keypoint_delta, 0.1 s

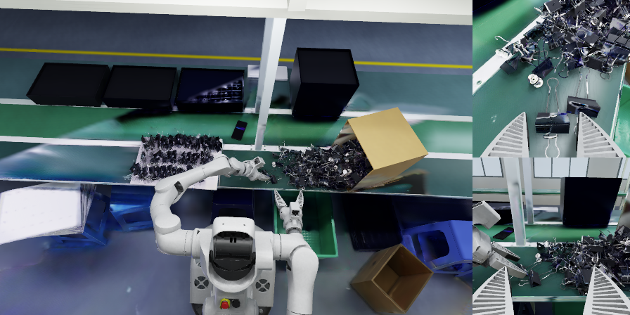R 280 1253 486, 5 38 92, 100 -2 -5, 119. L 184 1388 659, 58 77 28, 43 0 -90, 73. Camera 1422, 1 88 48, 100 -1 0

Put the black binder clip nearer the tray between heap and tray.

L500507500499501503503501495
